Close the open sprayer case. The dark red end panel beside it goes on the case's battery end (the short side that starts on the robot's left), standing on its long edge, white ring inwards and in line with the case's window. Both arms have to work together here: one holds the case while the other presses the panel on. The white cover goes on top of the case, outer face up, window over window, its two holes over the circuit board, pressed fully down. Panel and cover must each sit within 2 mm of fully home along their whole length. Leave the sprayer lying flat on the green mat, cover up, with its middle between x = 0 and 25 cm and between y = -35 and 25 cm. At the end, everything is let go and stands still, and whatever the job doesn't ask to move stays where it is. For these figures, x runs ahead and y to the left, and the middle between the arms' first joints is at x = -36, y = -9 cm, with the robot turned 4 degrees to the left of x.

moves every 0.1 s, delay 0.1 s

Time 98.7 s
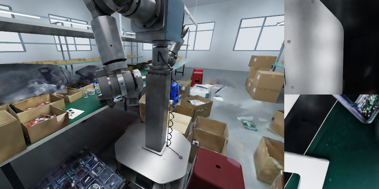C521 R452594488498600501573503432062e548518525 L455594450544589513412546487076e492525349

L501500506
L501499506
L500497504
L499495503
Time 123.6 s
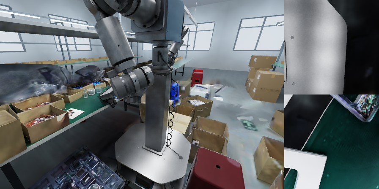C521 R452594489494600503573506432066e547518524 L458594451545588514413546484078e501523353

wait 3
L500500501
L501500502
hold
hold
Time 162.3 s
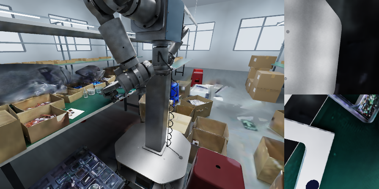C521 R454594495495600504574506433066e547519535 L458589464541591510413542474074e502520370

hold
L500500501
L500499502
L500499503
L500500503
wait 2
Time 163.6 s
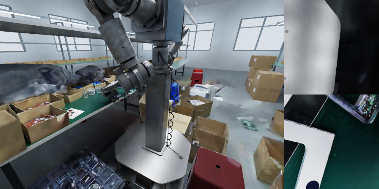C521 R454594494495600503574506433066e547519535 L457588464540591511413542475074e502521370

L492494497501501498500
L487490502503502496500
L478488512507503492500
L470489519509504488500
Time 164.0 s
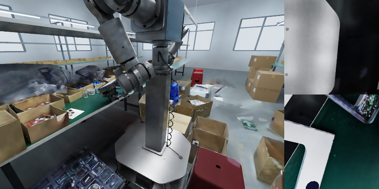C521 R454594494495600503574506433066e547519535 L453586465546588512414548479073e501521369

L467489522510504487500
L466490522510505488500e480499525
L475492516508503491500e481500519
L485495510505501494500
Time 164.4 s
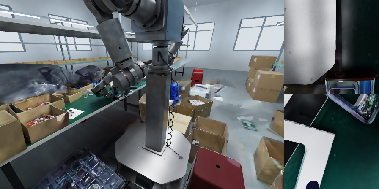C521 R454594494495600503574506433066e547519535 L440581473562576520423564493074e495522376

L493498505502501498500
L499499502
hold
hold
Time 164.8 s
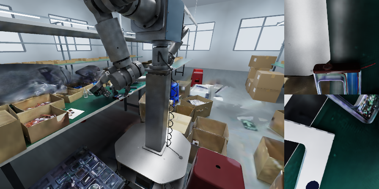C521 R454594494495600503574506433066e547519535 L437581475565573522426567496074e492522378

hold
L496498495
L492495491
R498499501499499498495 L485490482
R497498501498499496495 L478486473
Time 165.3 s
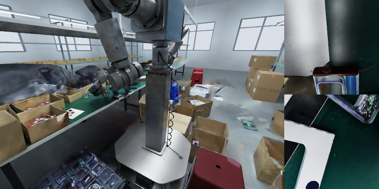C521 R454594494496600502575505434065e546518535 L435579472565573522426567496074e489523375

R495498504498500496495 L476483472
R493498506499500497495 L475485471
R490498509 L482490479
R488499511500499500500 L489493487
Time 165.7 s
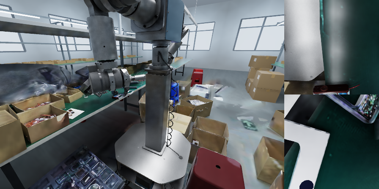C521 R452593495501600500575499434062e544517539 L425573460565573522426567496074e478527362

R489501510 L495497494
R491502509 L499499499
R495500504500499500506 L500500500
R498499501500499500507 Le492500495
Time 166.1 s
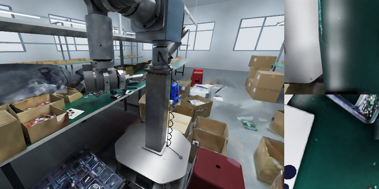C521 R448594499501600500576499435062e542516539 L423572458565573522426567496074e475527358

R499498501500500500518 Le490499494
R500497500500500500516
R507487502500499500512
R513477505500498500506
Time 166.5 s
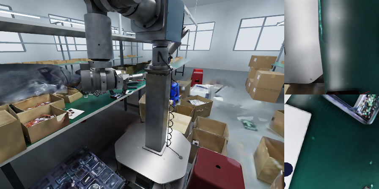C521 R448592499501600500577499436085e543515543 L423571458564573521425567496074e473527357

R529472506498494500500
R543472512499491500500
R545475516500492501500 Le492499495
R545478515500492501500 Le491499494
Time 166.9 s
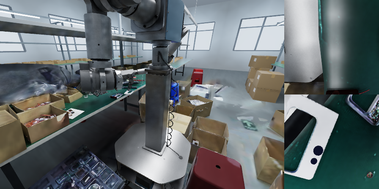C521 R462581502501600500583499444090e550514563 L423571458565573522426567496074e473527357

R531486511500494500500
R518492508500497500500
R508496504
R501500502
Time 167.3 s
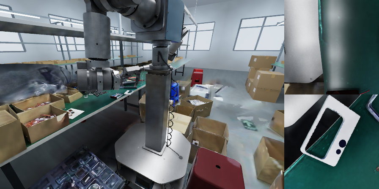C521 R474575506500600500587500450090e558511574 L423571458565573522426567496074e471527356

hold
hold
hold
hold
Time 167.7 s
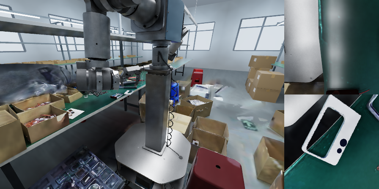C521 R474575506500600500587500450090e559510575 L423571458565573522426567496074e471526356

R499503504
R497507507500499500500
R494516516501497500500
R492523523501497500500
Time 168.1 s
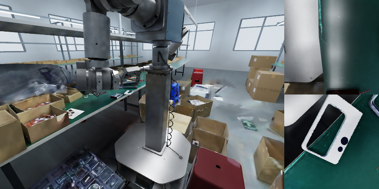C521 R473577508500600499588500452090e558510575 L423571458565573522426567496074e471526356

R491526526501497500500
R491526525501497500500
R493522516
R496519508
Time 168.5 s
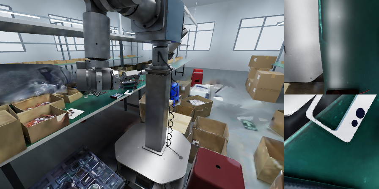C521 R470588518500600500589500455090e553508575 L423571458565573522426567496074e471526356

R499513503
R500509501
R500505500
hold
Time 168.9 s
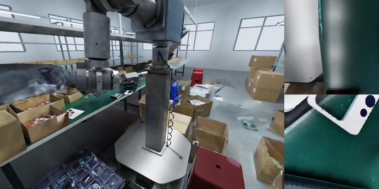C521 R469593520500600501590500455090e551509572 L423571458565573522426567496074e471526356

hold
hold
R500501500500499500487
R500501500500499501487
R500501500501500502482
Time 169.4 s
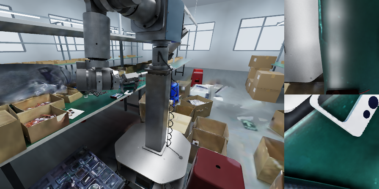C521 R469593520500600500590501456080e551509572 L423571458565573522426567496074e471526356

R501502500501500502486
R501501499
R500499500
R495490495499501500500
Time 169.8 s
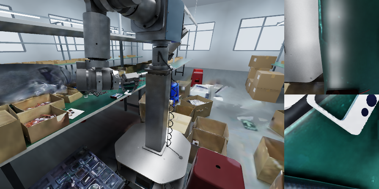C521 R469593520497600501590503456065e551510571 L423571458565573522426567496074e471526356

R490482490
R481481480498504501500
R472483472498506501500
R470490467498506501500
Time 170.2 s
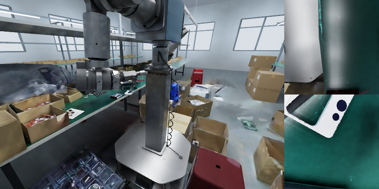C521 R462587514497600501587503451065e549510569 L423571458565573522426567496074e471526356

R471497466498506501500
R471500469498506501500
R471500468498505501500
R479499477498504501500
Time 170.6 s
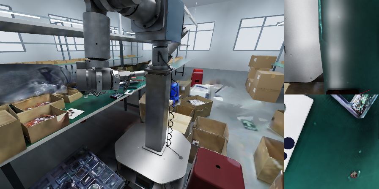C521 R449585501496600498582502443065e543514554 L423571458565573522426567496074e471526356

R487498483
R494500493
R497499499
hold
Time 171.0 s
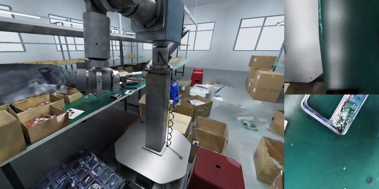C521 R445585495496600497581501441065e540514545 L423571458565573522426567496074e471526356

hold
hold
R505499505
R510499510501498501500
R520499521502495501525
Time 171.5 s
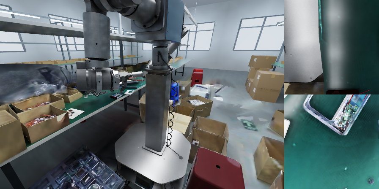C521 R447585496496600497581502442065e542514548 L423571458565573522426567496074e471526356

R530499530502493500525
R534503536502493500507
R534506537502492500500
R531509534503493500500
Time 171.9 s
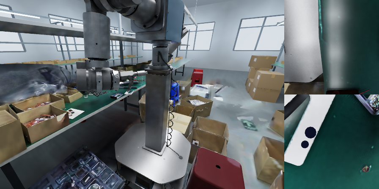C521 R459586508495600499587503451090e547512564 L423571458565573522426567496074e471526356

R527510532503494501500
R518513521502496500500
R509516510
R504513503
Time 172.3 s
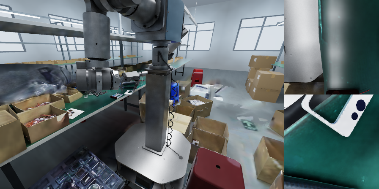C521 R469590519495600501590505457090e551509572 L423571458565573522426567496074e471526356

R501510501
R500505500
hold
hold
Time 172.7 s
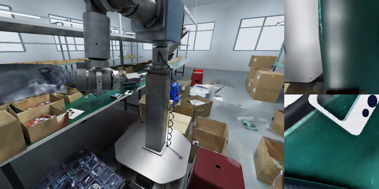C521 R469594519495600502590505458090e551510570 L423571458565573522426567496074e471526356

hold
R500500500500499500489
R500501500500499500489
R499501500500500500485
R499502500500500500488
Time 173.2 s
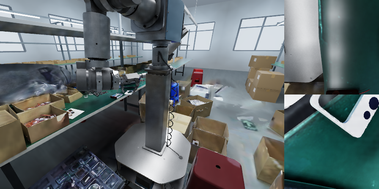C521 R470594519495600501591505458077e551511570 L423571458565573522426567496074e471526356

R499501500500500500490
R500501500500500500493
hold
hold
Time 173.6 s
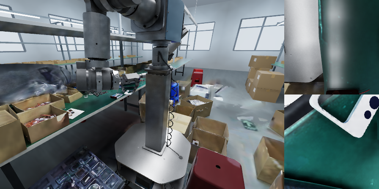C521 R469594519495600502591506458065e551511570 L423571458565573522426567496074e471526356

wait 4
R499495500
R497489500
R495486501
R493485502
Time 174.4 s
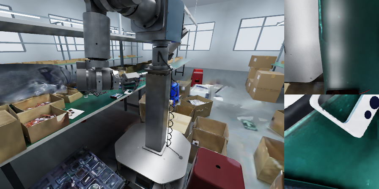C521 R469592519495600502591505459065e551510571 L423571458565573522426567496074e471526356

R496491501
R499498500
hold
hold
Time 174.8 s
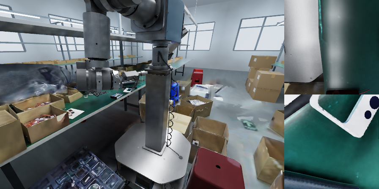C521 R467589519495600501591505458065e550508573 L423571458565573522426567496074e471526356

R495498496500501500500
R491496491499502500500
R483493480498505501500
R476490471499507501500
R473494465498507500500
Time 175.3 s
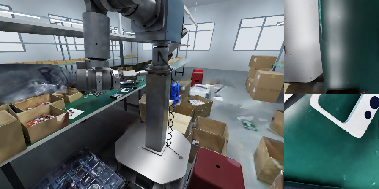C521 R461586514494600502588506453065e548510568 L423571458565573522426567496074e471526356

R472499464497508500500
R473501466498508501500
R473501466498507501500
R481501476498505500500
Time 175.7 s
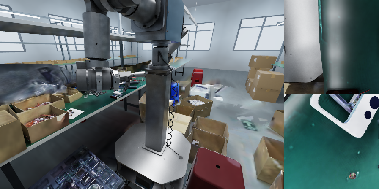C521 R449586500494600499582505442065e543514552 L423571458565573522426567496074e471526356

R488500484
R494499492
R499499499
hold
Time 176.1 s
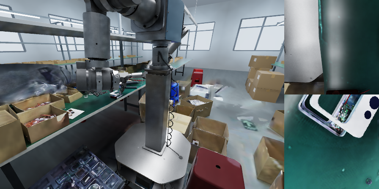C521 R444586494493600498580504440065e541515541 L423571458565573522426567496074e471526356

hold
hold
R502503501
R504506503
R503508502
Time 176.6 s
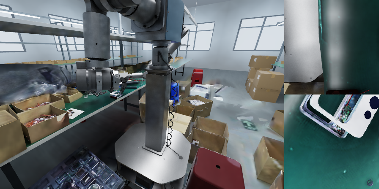C521 R445587494493600498580504440065e541515541 L423571458565573522426567496074e471526356

R501509501
R500505501
hold
hold
